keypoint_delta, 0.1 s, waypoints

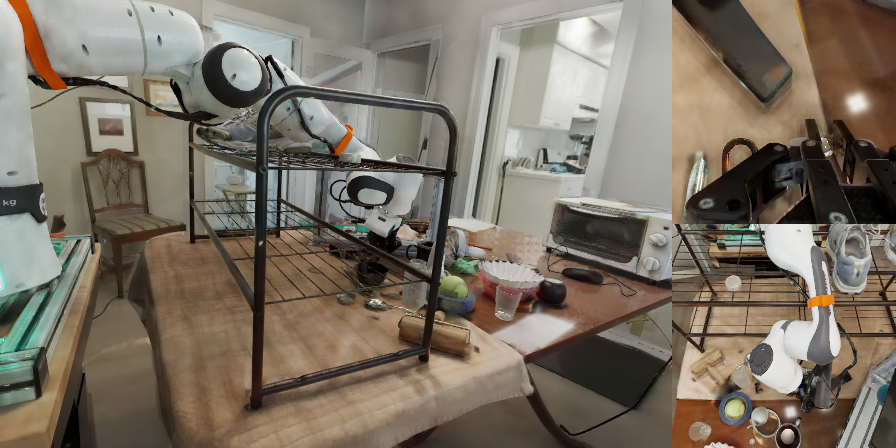R 131 341 1019, -13 87 47, 96 0 26, 17. Camera 358, 1 23 97, 100 -7 0

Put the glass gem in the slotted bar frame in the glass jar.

R514435486512508483476507479
